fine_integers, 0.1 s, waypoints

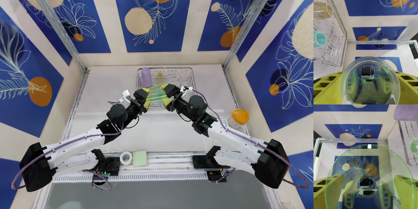R 281 -40 297, 69 72 -2, -1 -2 -100, 79. L 265 31 297, 77 -64 -1, 0 0 100, 68. Camera -118 -7 854, 51 0 -86, -2 -100 -1
28060,-4022,29729,-15061,6032,-5965,7879,26510,3116,29740,14649,6888,6853,6835

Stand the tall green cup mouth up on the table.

28152,-4207,30263,-15007,5992,-6106,3751,26254,2779,29882,14620,6723,6720,2680
